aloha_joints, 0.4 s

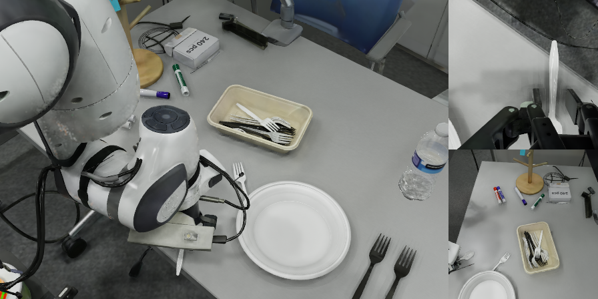R joints 1 23 3 -148 -8 172 -22, 425 39 16, 0 0 -100, -55 83 0, 33. Camera 107 -338 841, 50 43 -75, 65 -76 0
[0.013, 0.398, 0.048, -2.591, -0.144, 2.997, -0.384, 0.37]

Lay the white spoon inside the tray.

[0.018, 0.397, 0.044, -2.589, -0.152, 2.985, -0.384, 0.00]
